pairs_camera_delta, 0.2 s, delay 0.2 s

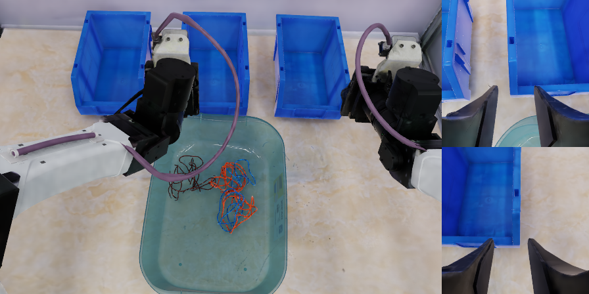R 270 -109 735, -3 -63 77, 100 4 7, 40. L -84 -118 735, 4 -63 78, 100 3 -2, 40. Camera 725, 3 -49 -87

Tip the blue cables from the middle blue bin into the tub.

R: grip=+1 | L: position x=+0 y=-1 z=-1 rotation rx=+0.4 ry=+0.1 rz=-0.2 grip=-1
